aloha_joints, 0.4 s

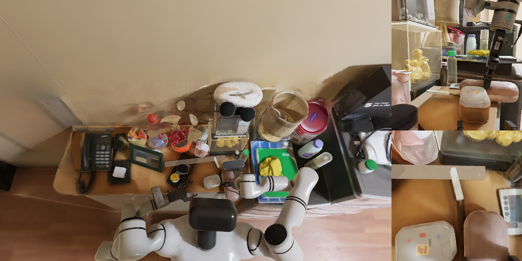R joints 54 82 -137 -124 -122 -90 260, 256 -134 54, 20 5 -98, 21 -98 -1, 64. L joints 18 -106 113 71 53 65 -51, 219 63 34, 42 -89 -18, -90 -43 0, 64. Camera 23 34 1190, 42 2 -91, 5 -100 0
[0.315, -1.856, 1.969, 1.246, 0.933, 1.136, -0.896, 1.00, 0.945, 1.430, -2.395, -2.169, -2.129, -1.567, 4.530, 0.99]

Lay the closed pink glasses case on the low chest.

[0.315, -1.856, 1.969, 1.246, 0.933, 1.136, -0.896, 0.99, 0.830, 1.265, -2.238, -2.247, -2.029, -1.459, 4.423, 1.00]
